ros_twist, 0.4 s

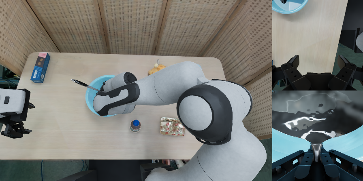R 504 31 76, 20 54 -82, -94 35 1, 2. L 329 249 319, -1 -3 -100, -100 -1 1, 85. Camera 162 -103 883, 38 -10 -92, -13 -99 5

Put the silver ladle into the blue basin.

right_twist: {linear: {x: 0.000, y: 0.000, z: -0.031}, angular: {x: 0.00, y: 0.00, z: 0.06}}
right_gripper: {position: 0.000}
left_twist: {linear: {x: 0.000, y: 0.000, z: 0.000}, angular: {x: 0.00, y: 0.00, z: 0.00}}
left_gripper: {position: 0.085}
